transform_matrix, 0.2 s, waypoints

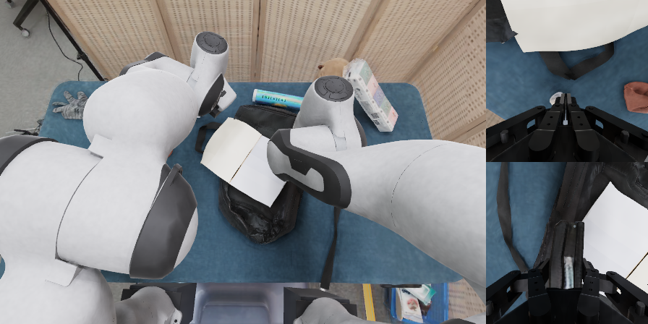R 452 -150 130, 0 1 -100, -7 100 1, 41. L 611 159 96, 7 22 -97, -82 57 8, 1. Camera 148 -8 853, 36 2 -93, 6 -100 0
right matrix: -0.997 -0.072 -0.002 0.452 -0.072 0.997 0.006 -0.150 0.002 0.006 -1.000 0.130; gripper: 0.041
left matrix: -0.575 -0.816 0.067 0.611 -0.788 0.574 0.223 0.159 -0.220 0.076 -0.972 0.096; gripper: 0.001

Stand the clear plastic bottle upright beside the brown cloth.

right matrix: -0.997 -0.073 -0.002 0.452 -0.073 0.997 0.006 -0.150 0.002 0.006 -1.000 0.130; gripper: 0.002
left matrix: -0.421 -0.905 0.055 0.623 -0.858 0.417 0.300 0.175 -0.295 0.079 -0.952 0.093; gripper: 0.000
